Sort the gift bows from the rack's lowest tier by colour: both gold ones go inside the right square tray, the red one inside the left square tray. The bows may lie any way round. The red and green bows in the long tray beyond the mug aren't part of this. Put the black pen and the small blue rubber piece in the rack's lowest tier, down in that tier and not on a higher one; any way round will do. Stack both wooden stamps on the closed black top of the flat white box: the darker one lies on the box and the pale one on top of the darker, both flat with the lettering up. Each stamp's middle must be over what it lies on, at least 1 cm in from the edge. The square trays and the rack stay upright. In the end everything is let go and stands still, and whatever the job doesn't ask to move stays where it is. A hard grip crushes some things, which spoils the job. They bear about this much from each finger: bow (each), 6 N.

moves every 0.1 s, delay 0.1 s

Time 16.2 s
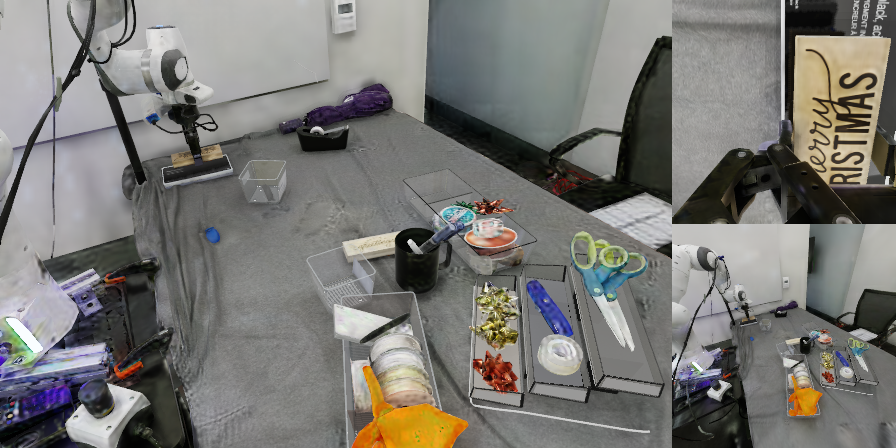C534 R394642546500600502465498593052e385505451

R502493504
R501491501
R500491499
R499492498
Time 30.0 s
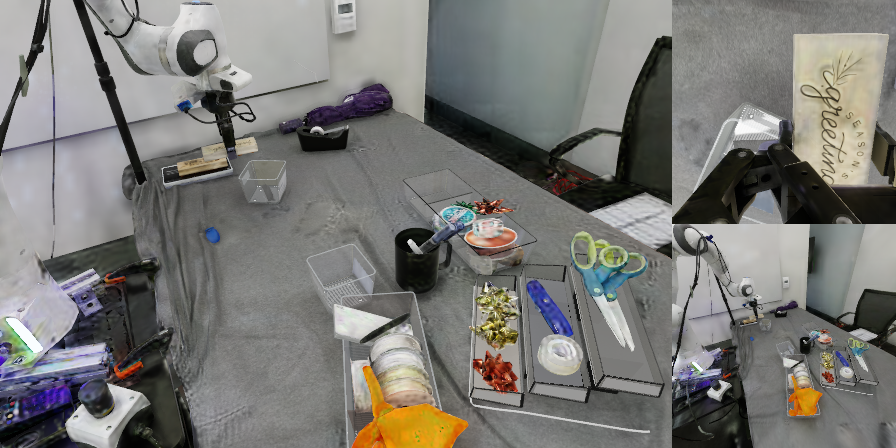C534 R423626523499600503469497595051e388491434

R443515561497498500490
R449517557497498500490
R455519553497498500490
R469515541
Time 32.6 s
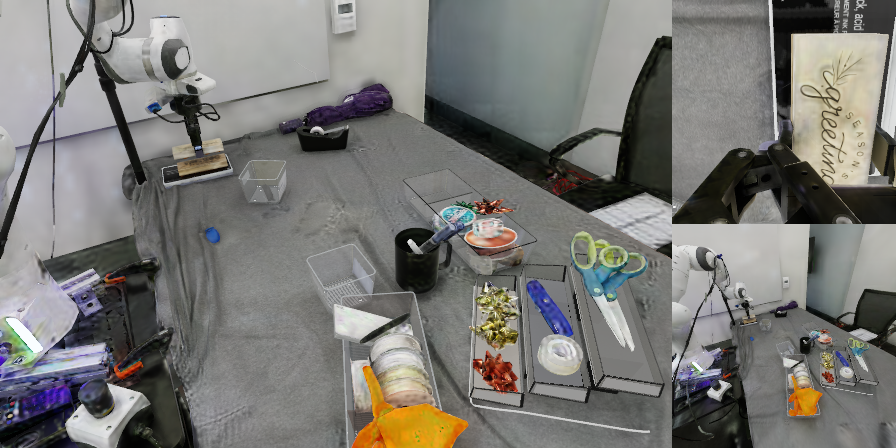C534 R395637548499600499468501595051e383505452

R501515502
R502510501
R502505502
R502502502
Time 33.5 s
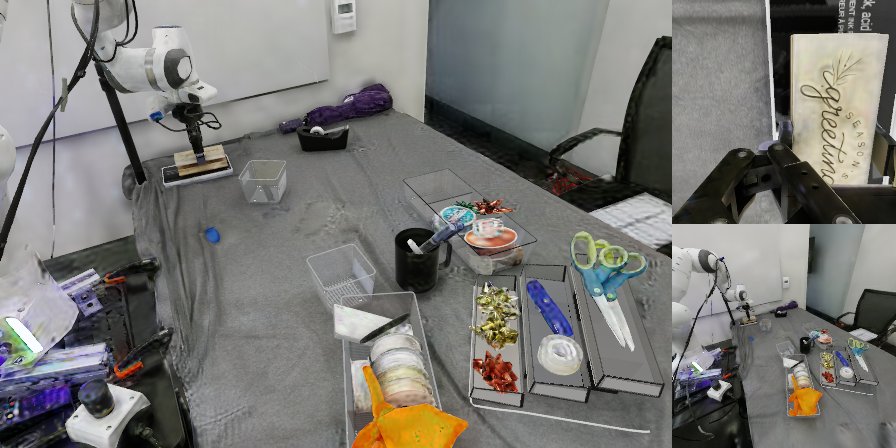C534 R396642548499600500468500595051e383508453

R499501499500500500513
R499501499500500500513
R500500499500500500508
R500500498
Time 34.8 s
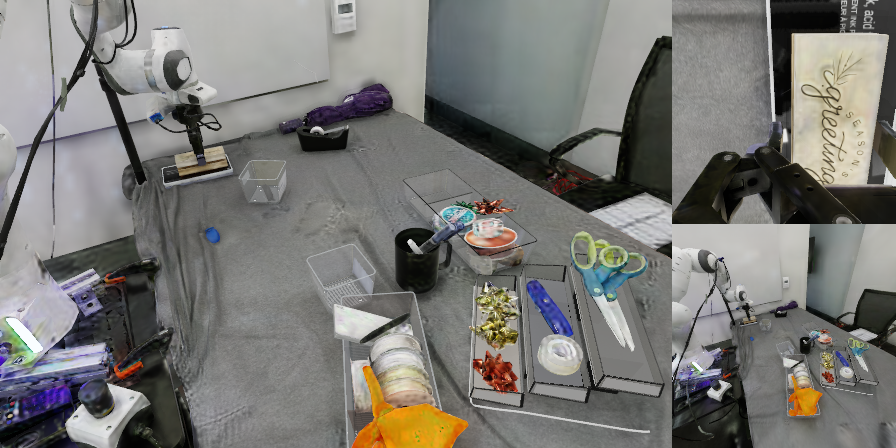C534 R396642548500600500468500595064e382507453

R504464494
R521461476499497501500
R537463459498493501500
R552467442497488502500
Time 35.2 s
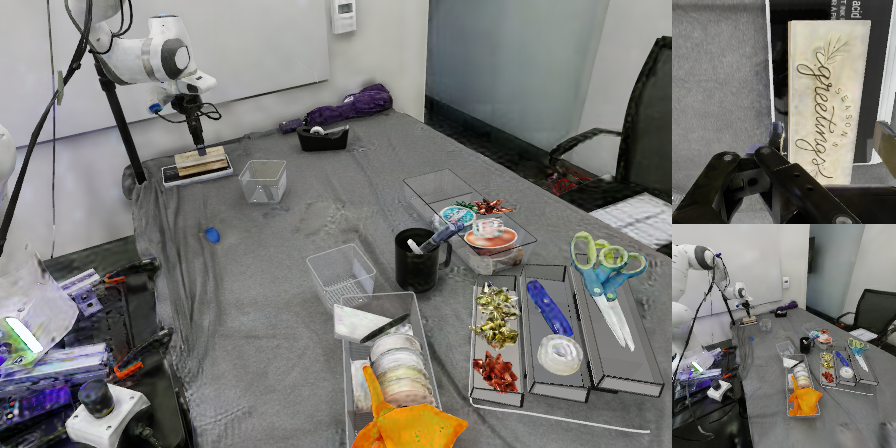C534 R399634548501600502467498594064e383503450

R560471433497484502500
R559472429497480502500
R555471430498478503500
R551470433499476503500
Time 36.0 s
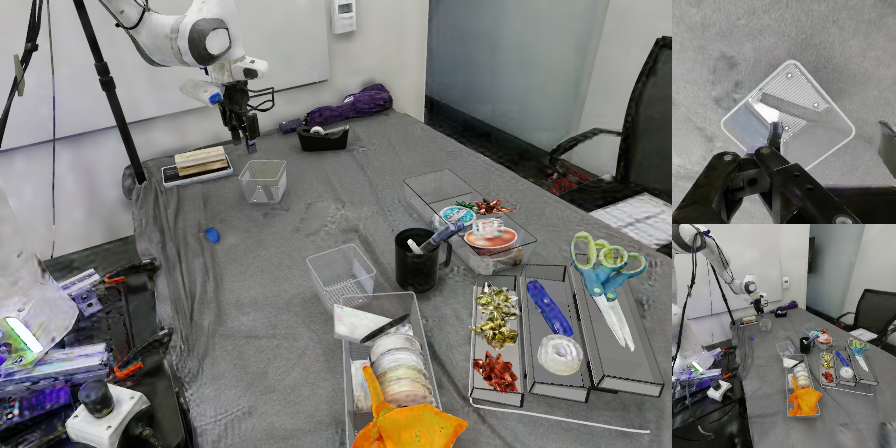C534 R439620512502600500434501575064e391487427

R550469438499469502500
R551469439499468502500
R551470440499468503500
R552471441499467503500
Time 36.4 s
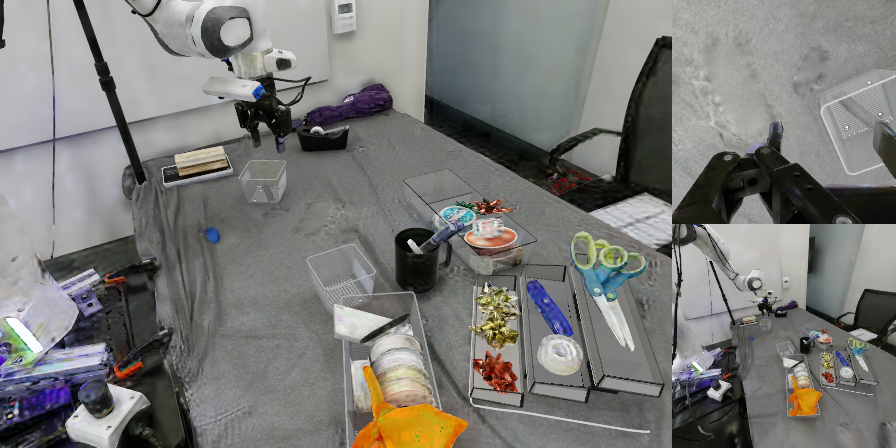C534 R457612493502600499415502552064e392483417

R554471442499466502500
R556472443499466502500
R558473445499466502500
R560474446500466502500
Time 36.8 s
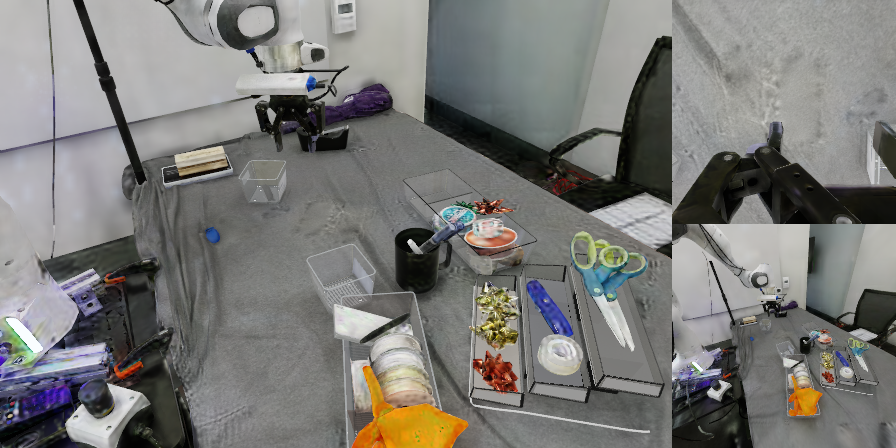C534 R475605474502600498402502522064e393481410

R562475447500466502500
R564478448500466503500
R565481449500466503500
R568487451500466503500
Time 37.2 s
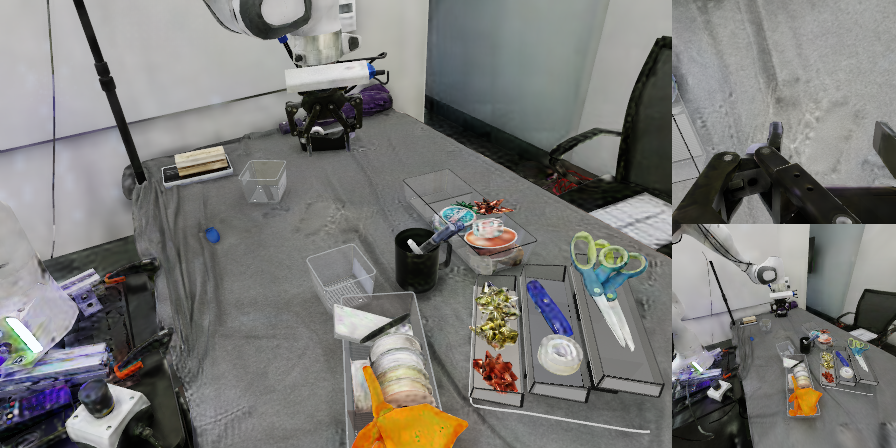C534 R494598455503600497401503489064e397481405

R570491452500466503500
R572497452500467503500
R574500452500468503500
R576505452500469503500
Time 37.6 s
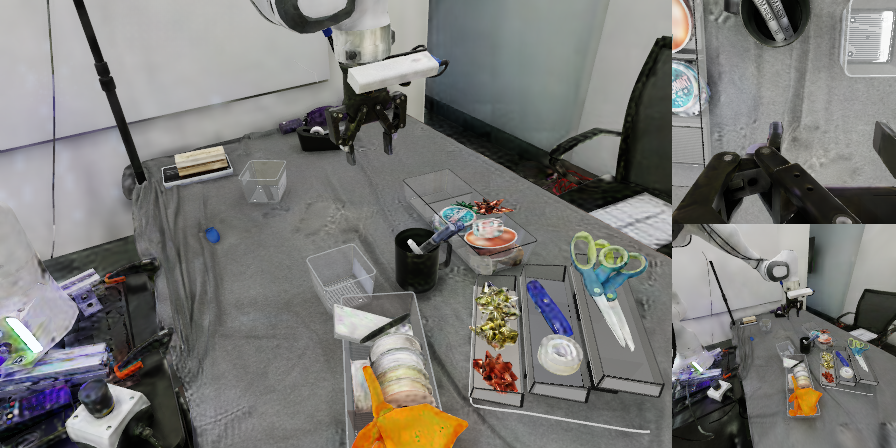C534 R513594437504600497410502457064e405485401

R577509452500470503500
R577518452500471503500
R578524452500472503500
R575536454500473502500
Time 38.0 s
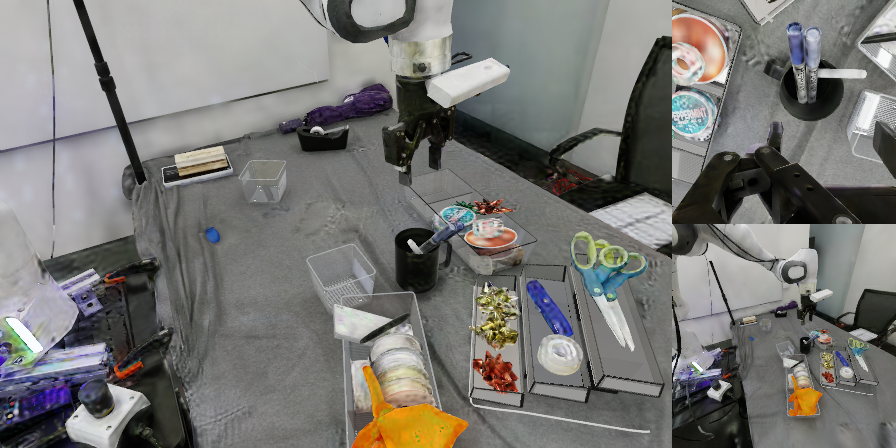C534 R532596420504600497425501434064e418495398

R574545456500475502500
R566559462500477502500
R560569468501478502500
R548572477501481502500
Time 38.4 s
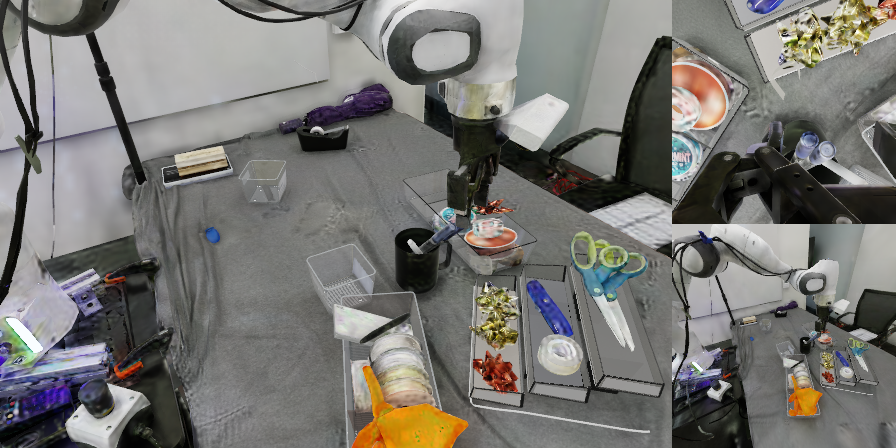C534 R550609406503600497443499418064e432511394

R538571484502484501500
R527555491502489501500
R520539496502493500500
R515519498502496500500
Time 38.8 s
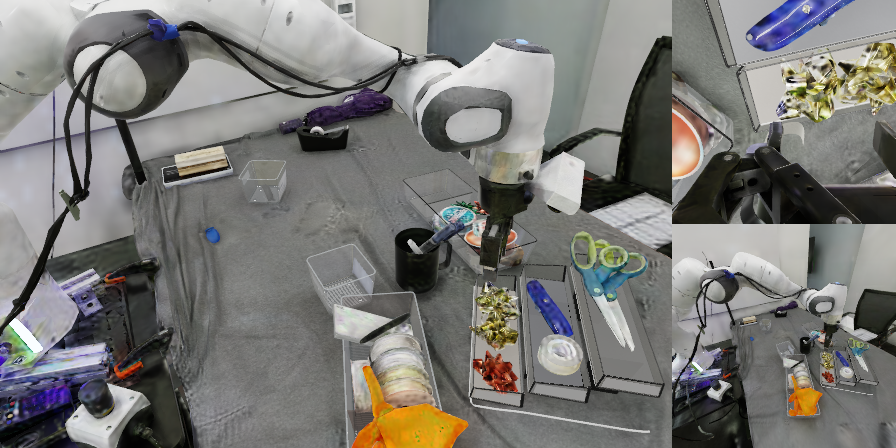C534 R559629401502600496455498411064e441530393

R511506499502497500500
R508500499
R504499499
R502500499
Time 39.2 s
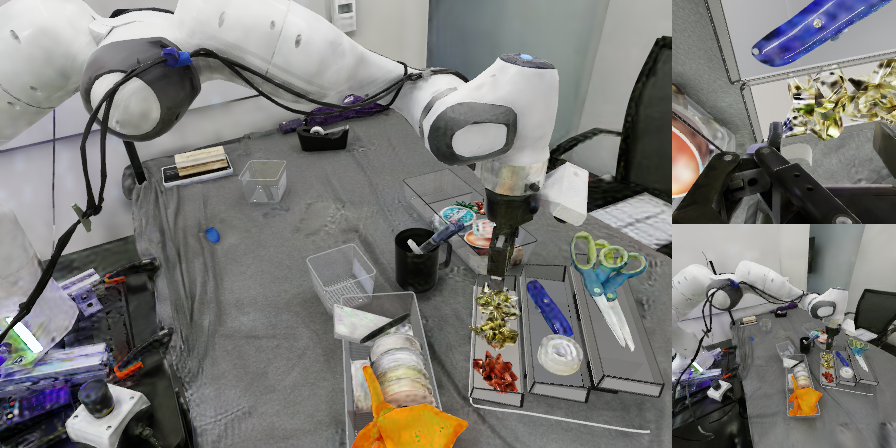C534 R561632401503600497456499410064e443536393

R501502499
R501503498
R502503498
R502502499
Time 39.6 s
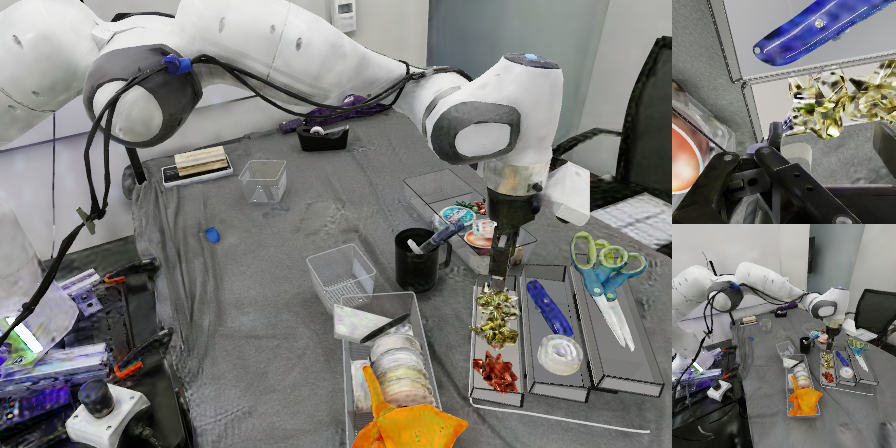C534 R561632400502600498457499410064e443538392

hold
R500499502
R499498502
R499498501
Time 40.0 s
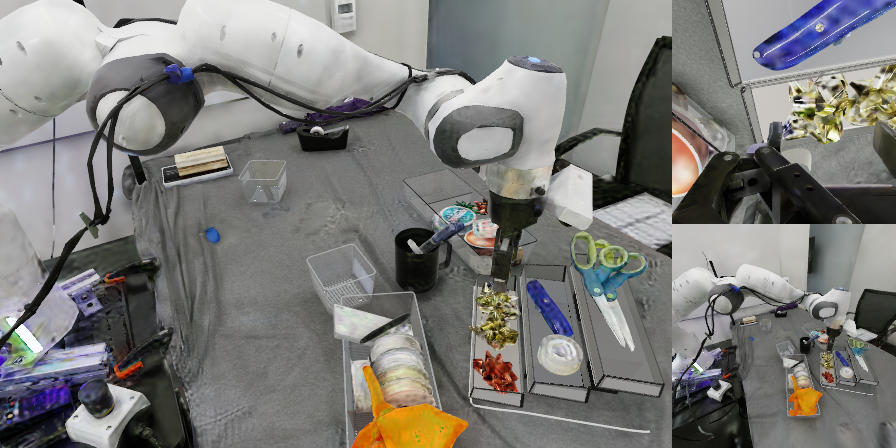C534 R562633400502600499458500409064e444539392

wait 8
R498499499
R498499499
R498499499
R498499499
R498500499
R498500499
hold
hold
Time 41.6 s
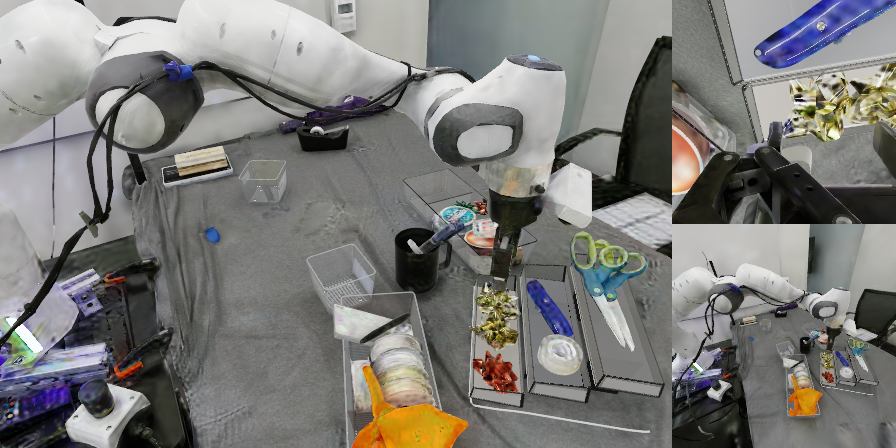C534 R562632400502600498458499409064e444539392

hold
hold
hold
hold
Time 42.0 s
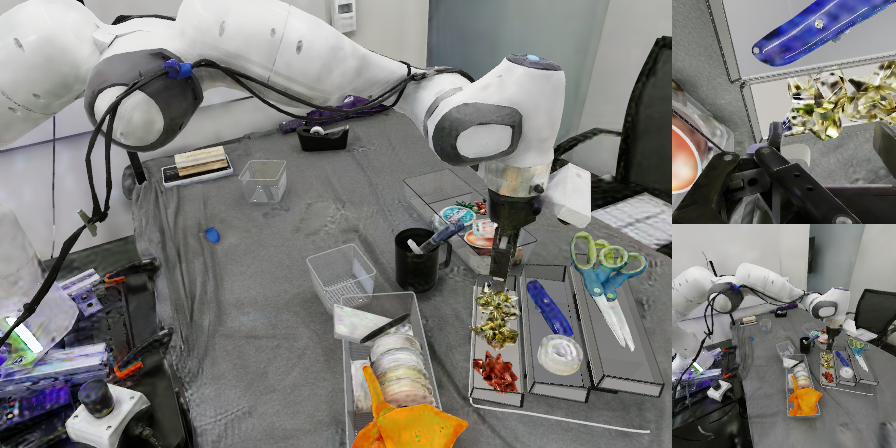C534 R561632400502600498458499409064e444539392

R502508501
R502515502
R504531502500502499500
R507546503
R509549502
R511546502
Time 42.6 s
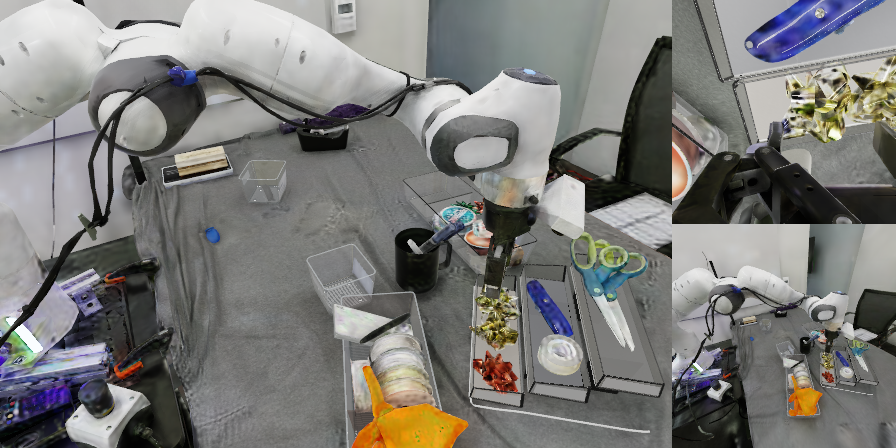C534 R560639401500600498457498410064e444541392

R513536501501501497500
R513528501501501497500
R512517501501500496500
R510511501501500496500
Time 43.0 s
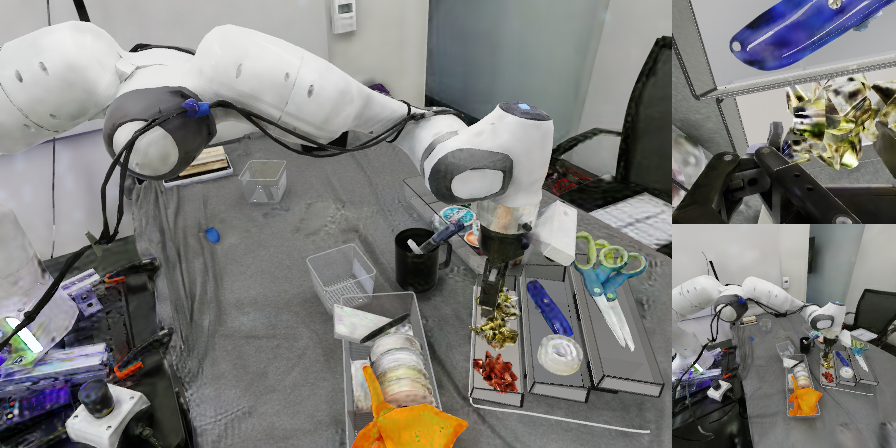C534 R559649401499600498457498410064e445548393

R508506501501500497500e501510495
R506505501e501506494
R505505502501501498488
R504506501502501498488
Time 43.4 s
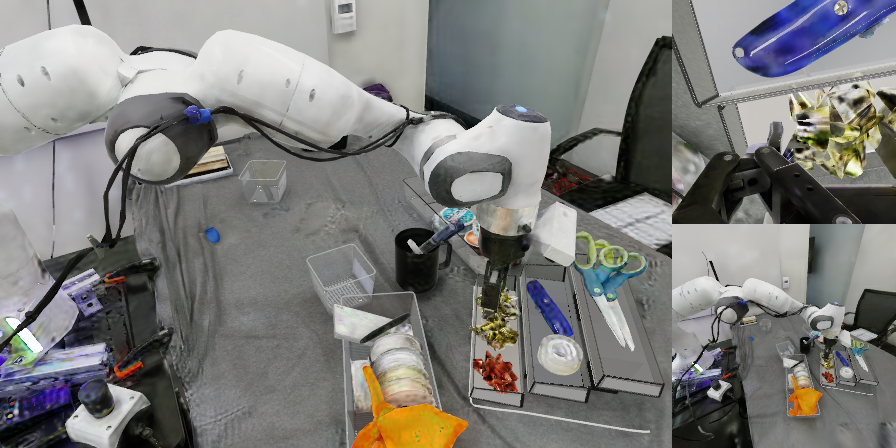C534 R560650401501600496457497410063e445549392

R504506501502501498491
R504506501503501498500
R504505501503501499500
R504504500
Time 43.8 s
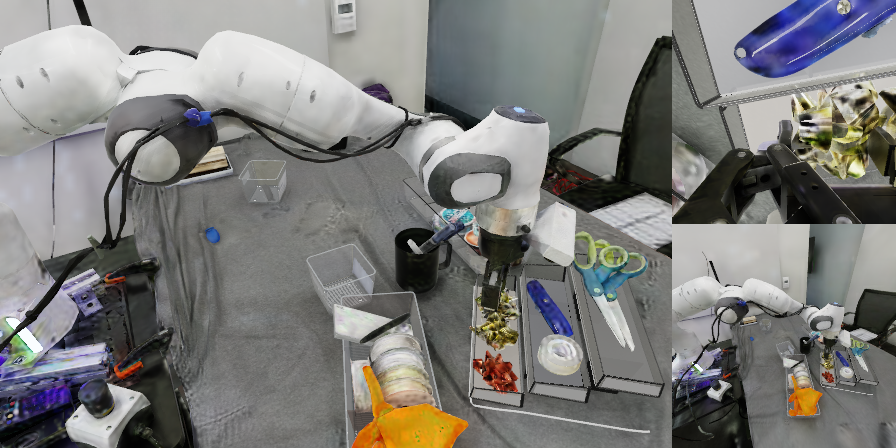C534 R560650401501600497457498410052e445549392

R504504500
R504503500
R504502500
R503501501
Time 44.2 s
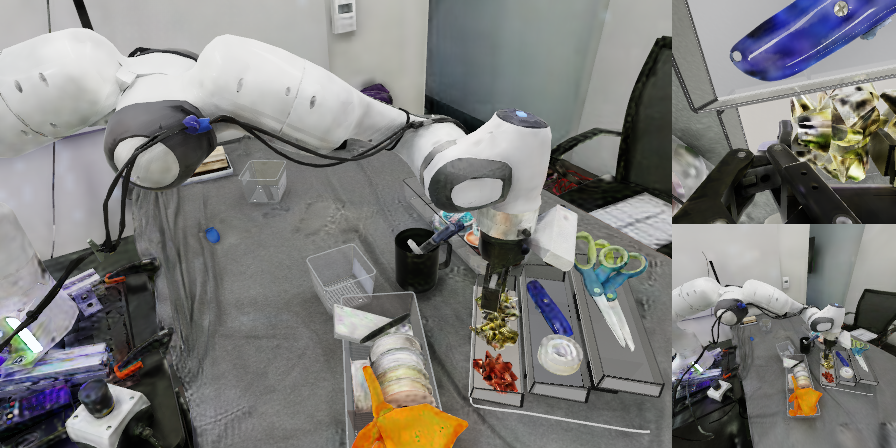C534 R560651401502600499456499410052e445550391

R499495501
R495488502
R494475502
R492462501
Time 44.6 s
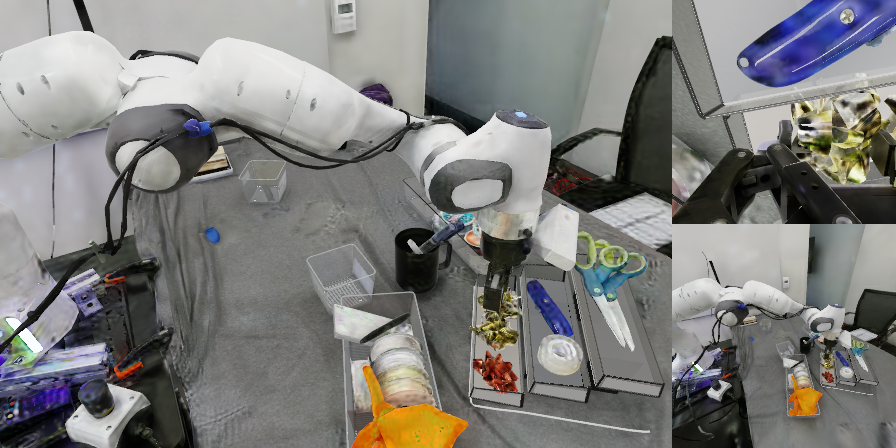C534 R562651401503600499456501410052e445550391

R486442494499505501500
R479428487499510502500
R458428472500521504500
R438434459501531505500
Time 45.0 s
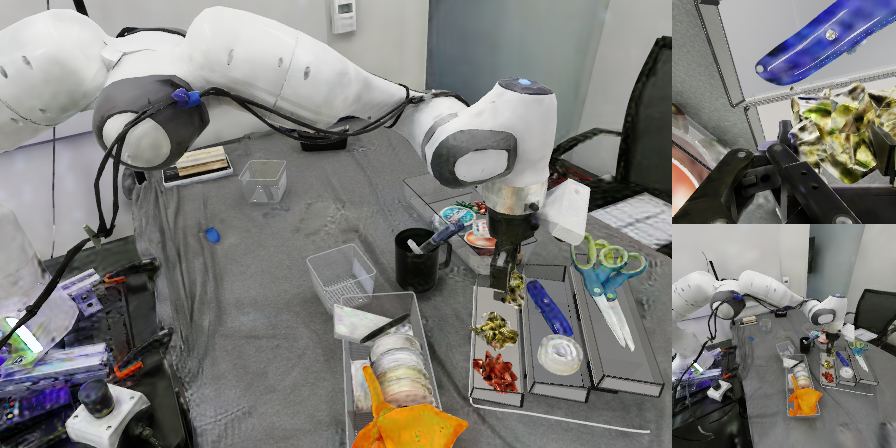C534 R564637400506600499451502413052e443540390

R413454458502541506500
R396470461502548505500
R377492478502552507500
R357516495503553511500
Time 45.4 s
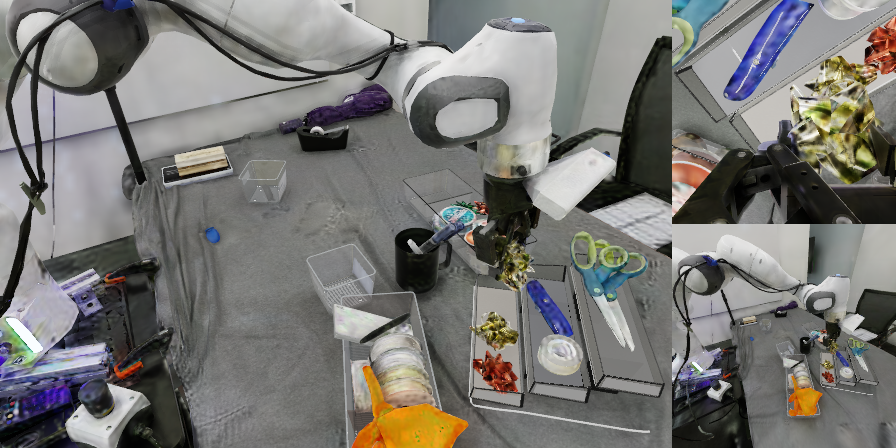C534 R557616389511599499422508439052e435517386

R345534515504555513500
R342539527504557513500
R346537538503554512500
R359527543502552509500
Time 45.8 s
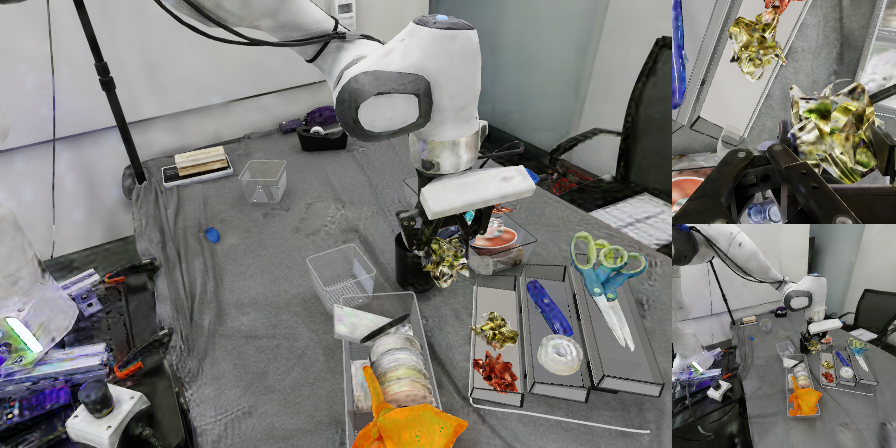C534 R531619395505600500401505488052e422498389

R389513544501543504500
R416503543501536501500
R442497530501524500500
R460497518501515500500
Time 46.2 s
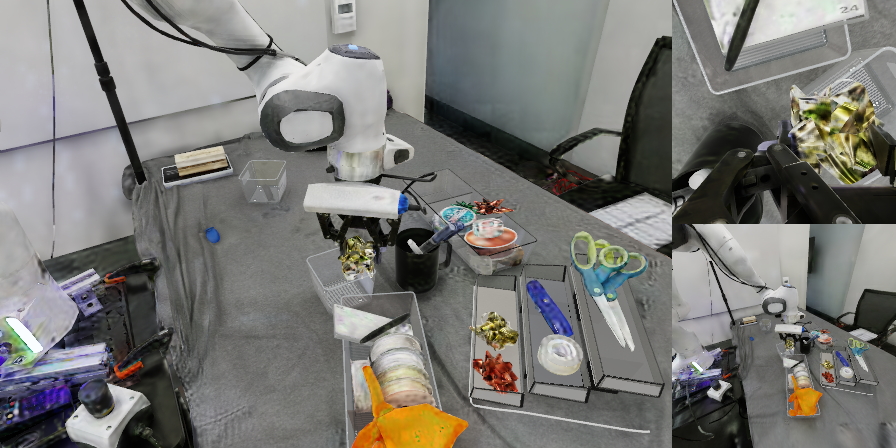C534 R502628412499600500404499527052e412489396

R475495503501509499500
R484494493500506499500
R488493489500505500500
R489492489500504500500
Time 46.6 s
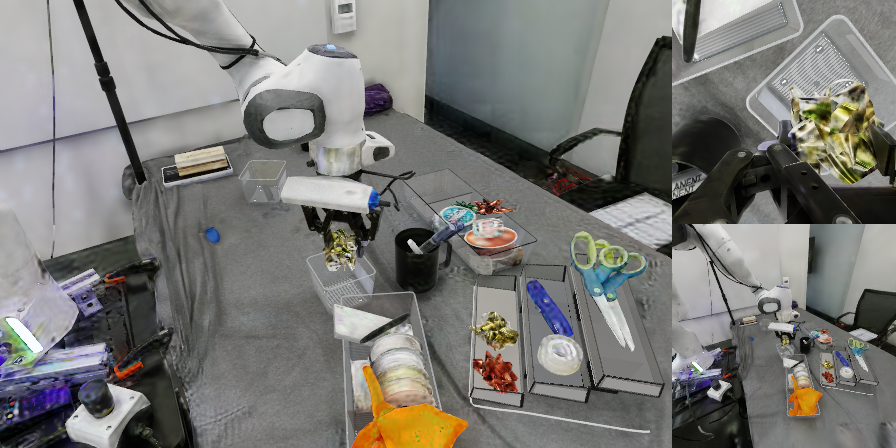C534 R496629417499600500406499534052e409487398

R489492490500503500500
R488492491500503500500
R489493493
R492494496
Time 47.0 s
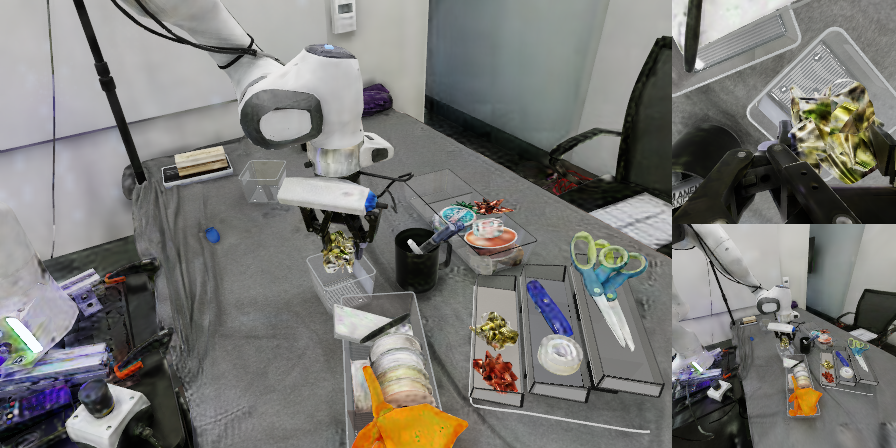C534 R495628415499600500407499536052e408487398

R495496499
R498499501
hold
R502502500
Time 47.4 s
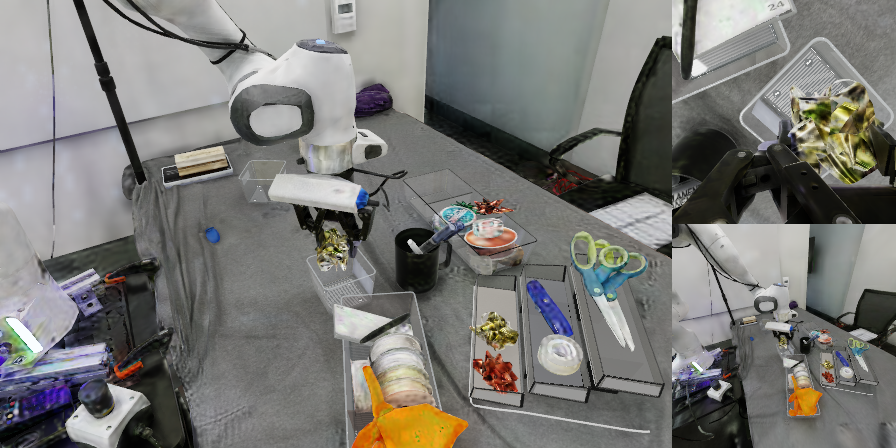C534 R493626415499600500407499537052e406485397

R502502500
R503502500
R503502500
R502502500
R502502500
R502502500
R502502500
R502502500
R502502500
R502502500
R502501500
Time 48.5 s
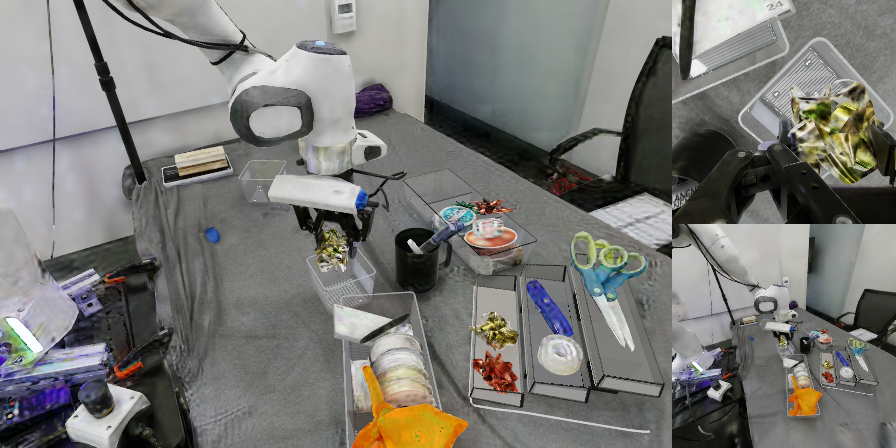C534 R493627415499600500407499537052e406485398

R502500500
hold
hold
hold
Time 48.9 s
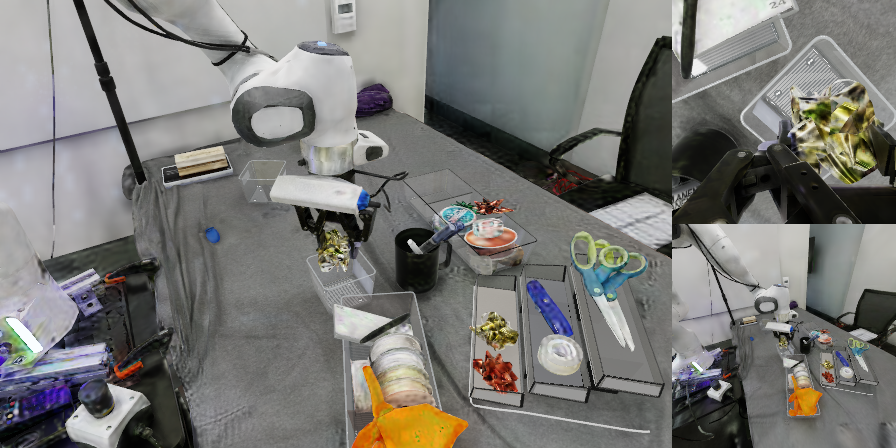C534 R494627415499600500407499537052e406485398

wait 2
R501506500
R502513500
R504528500
R506540500
R506542500
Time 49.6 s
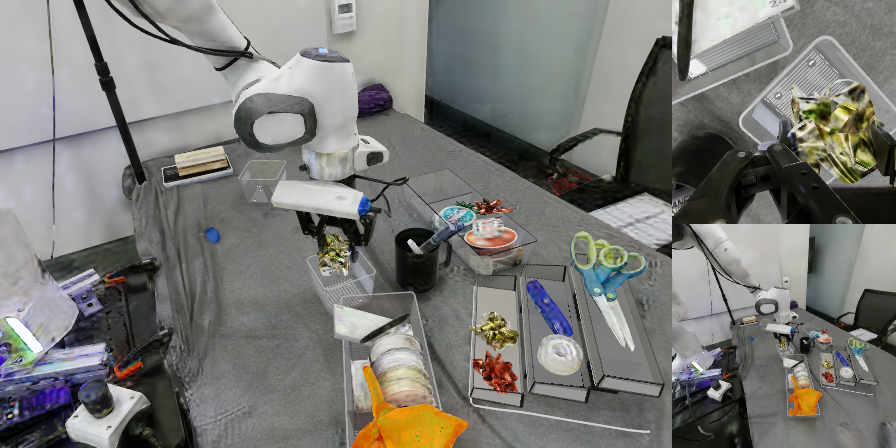C534 R494631415499600500407499537052e409487398

R505538500
R505530500
R505522500
R503512500
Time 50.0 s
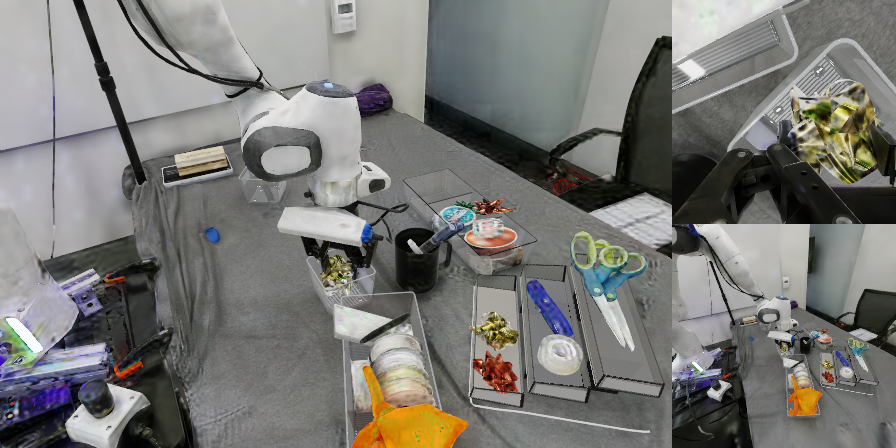C534 R494642415499600500407499537052e416493400

R500505500
R500501500501500499512
R500499500501500499512
R499498500501500499509
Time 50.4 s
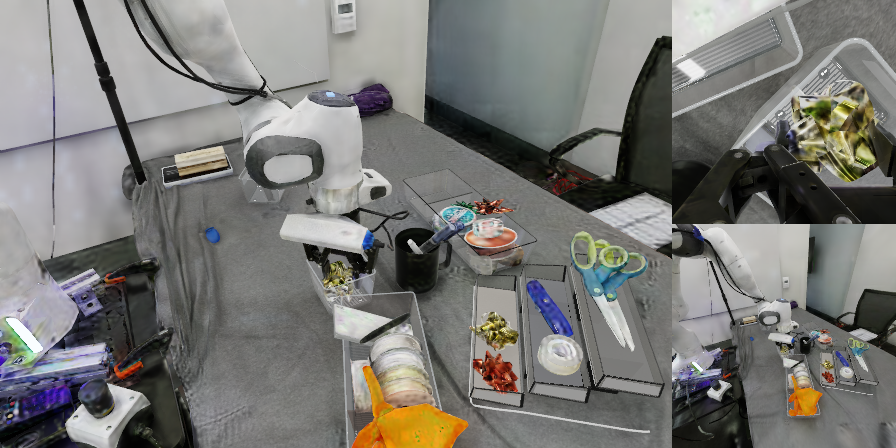C534 R495644415499600500407499537059e418494400

R499499500
R498499500
R498499500
R497499500
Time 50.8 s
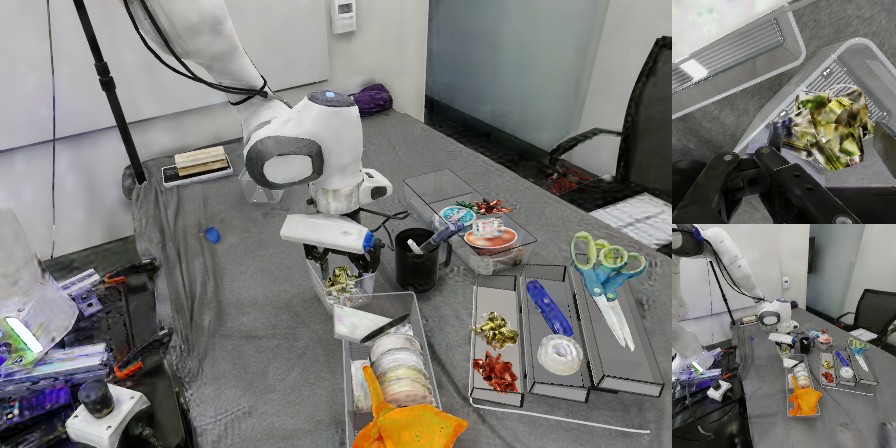C534 R495644415499600500407499537064e418494400

R497499500
R497499501
R498498501
R497491501
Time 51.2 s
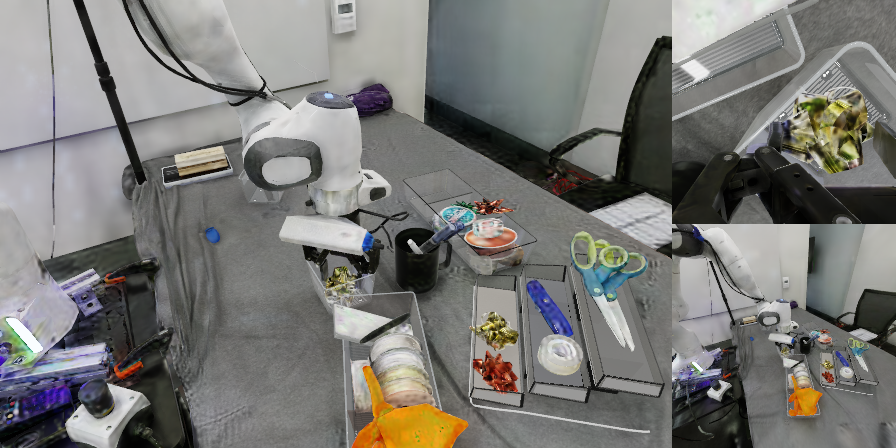C534 R495645414499600500407499537064e418494400

R496484500
R496470500
R496459499
R504451483500506502500
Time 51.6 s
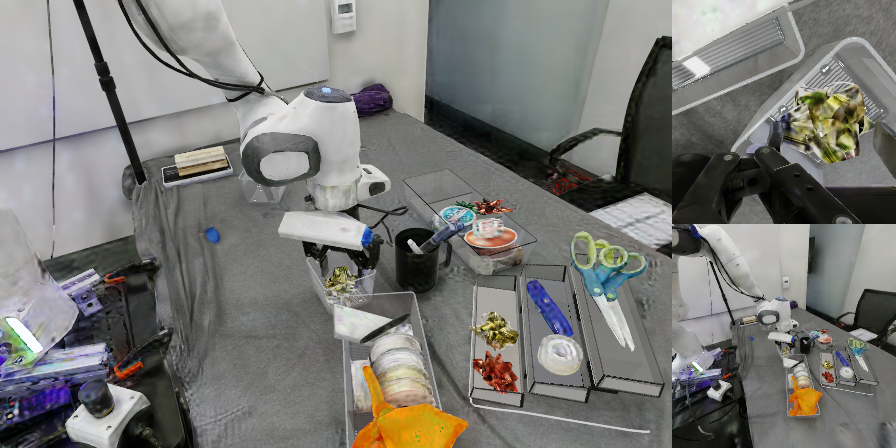C534 R495641415501600501407501537064e416492399

R512448466499512502500
R529457447499525502500
R543467435499536502500
R557479437499545503500
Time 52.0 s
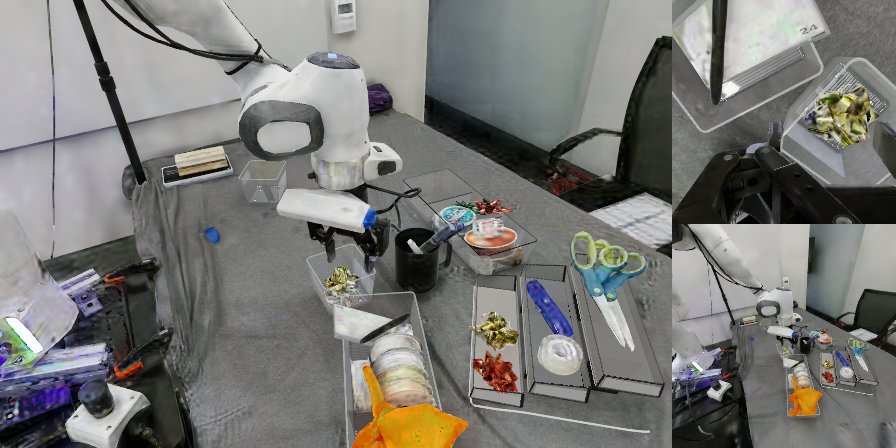C534 R500628405502600501413501550064e410488396

R566488444500550503500
R576498457499553503500
R583507466499554504500
R590518477499553504500
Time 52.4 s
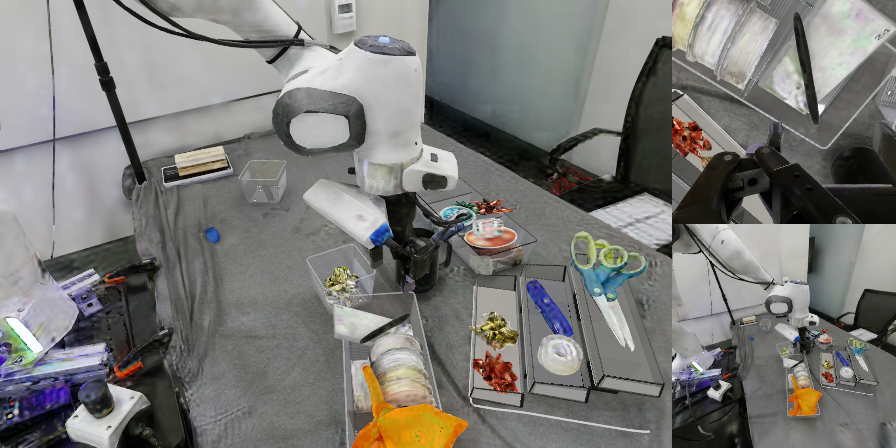C534 R517620387502600502448499586064e416492393

R596526484498551504500
R592534493498543504500
R587538501497535503500
R568535506497522503500
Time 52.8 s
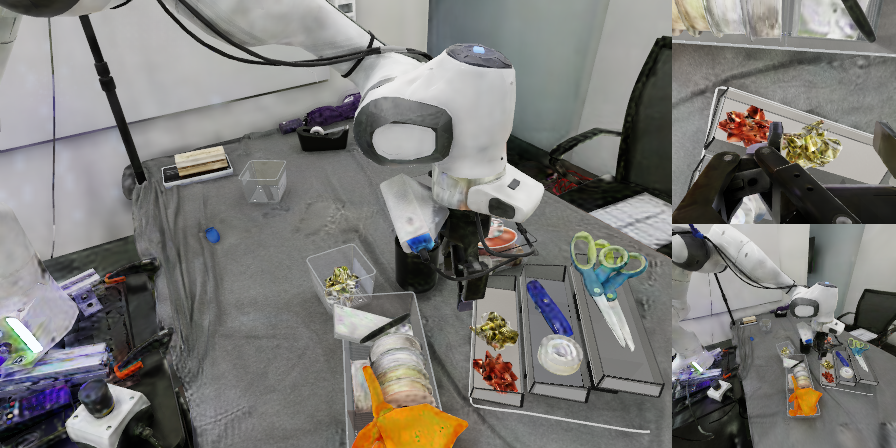C534 R541624382502600503495497600064e431509393

R552529507497512503500
R533519505497506502500
R520510502497503502500
R510505501497502502500
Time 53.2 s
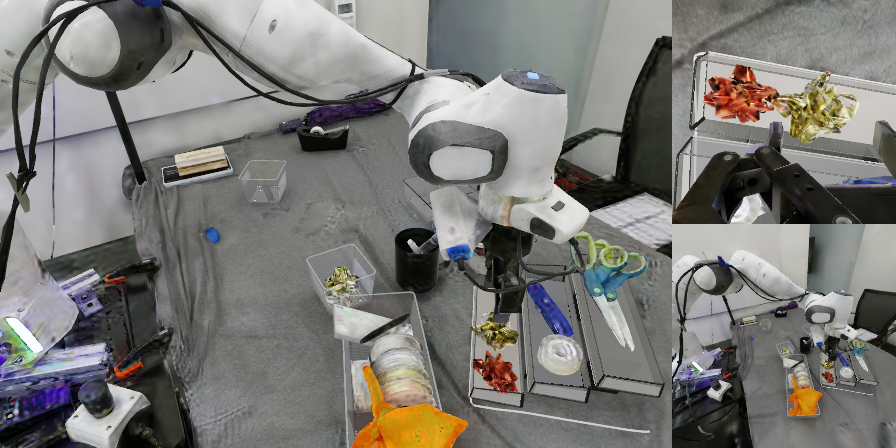C534 R555632383501600503508497600064e440527393

R505502502498502503500
R502502502498502503500
R501503502498502503500
R502503502498501502500
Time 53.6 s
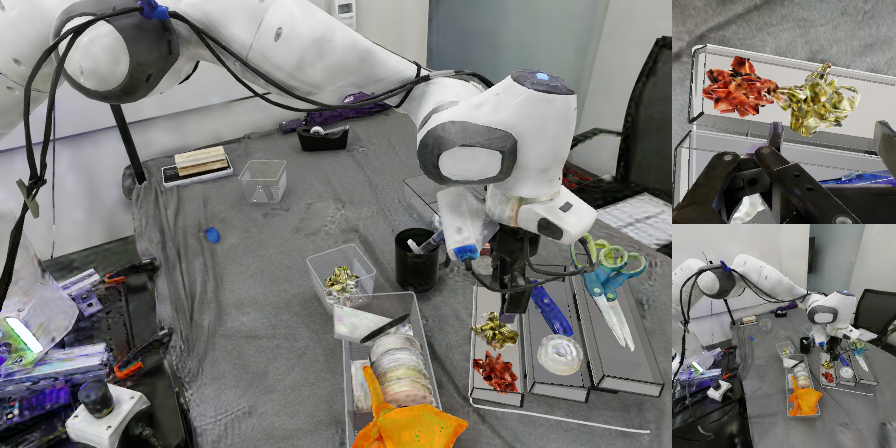C534 R556632383500600503509497600064e441530393

R502503502
R501501501
hold
hold
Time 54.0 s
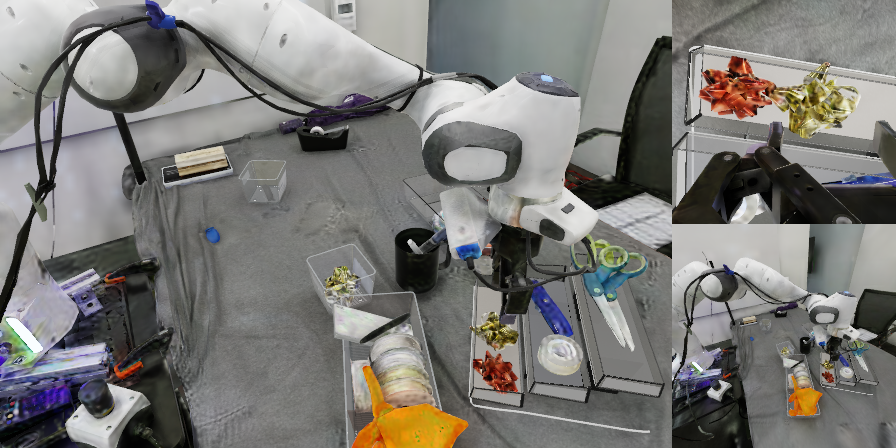C534 R557633384499600501510499599064e442533393

R499498499
R499498499
R498499499
hold
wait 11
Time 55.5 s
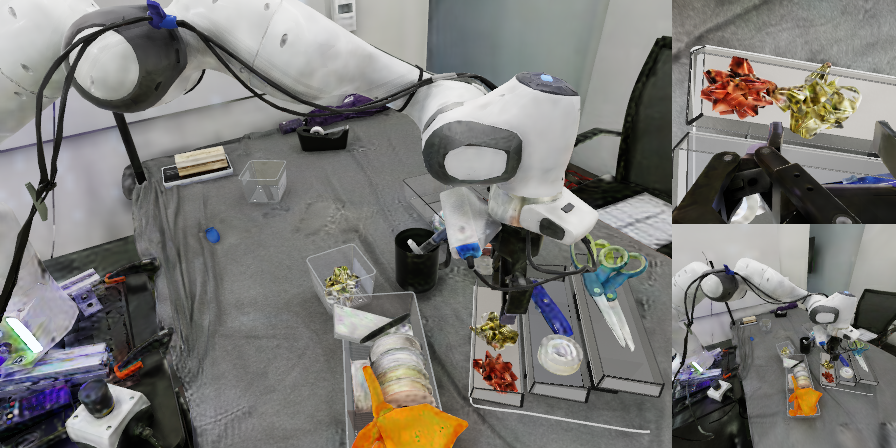C534 R557633383499600501510499599064e442533393

hold
hold
hold
hold
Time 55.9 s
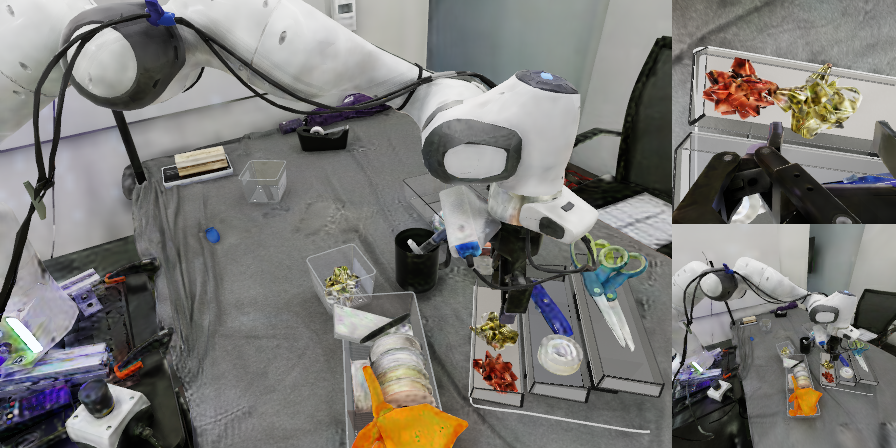C534 R556632383499600501510500599064e442532393

R501501501
R501501501
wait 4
R503507500
R505515501
R507531501
R510546500
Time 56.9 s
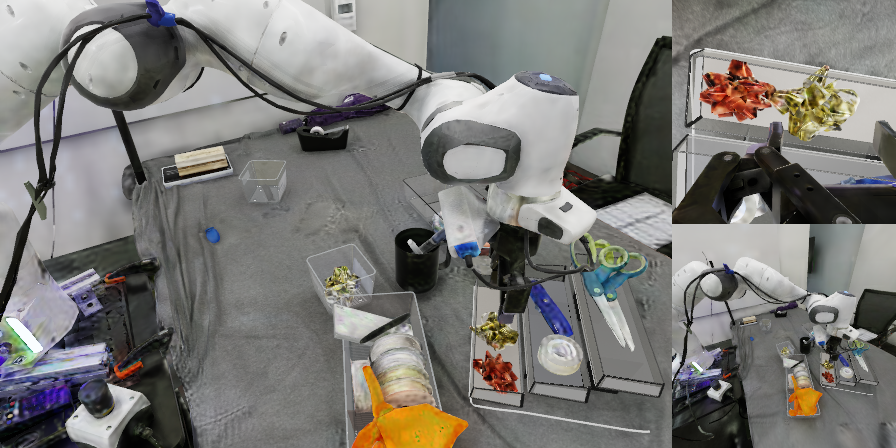C534 R556633384498600501510499599064e442533393

R510549499
R512545498
R512536498
R512527499
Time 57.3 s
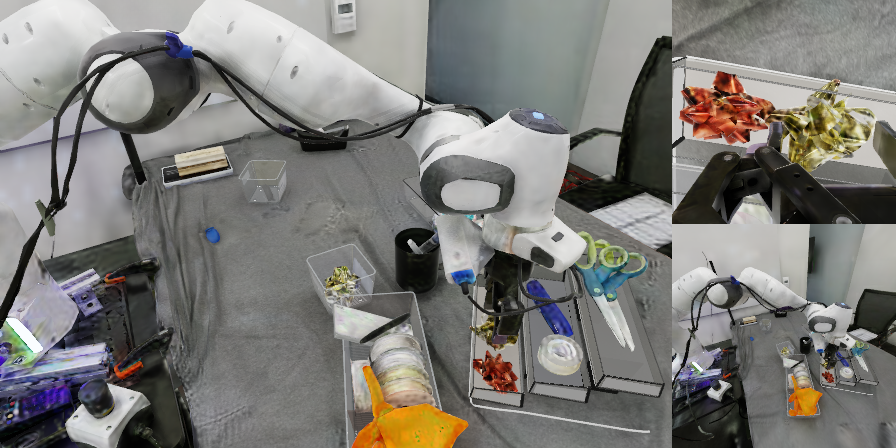C534 R555646384497600500509500600064e444540393

R510516499
R508509500
R506505500
R504504501
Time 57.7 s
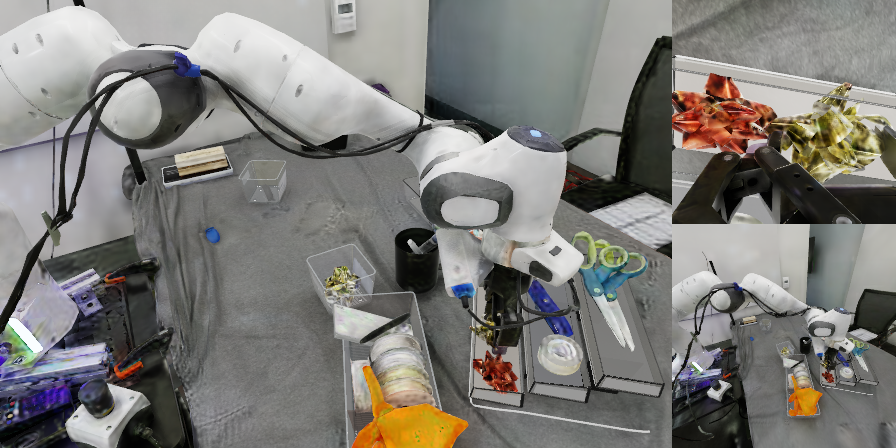C534 R556650384498600500509500600064e444544393

R504504501500501498488
R503504501501501499488
R502504501501501499491
R501504501
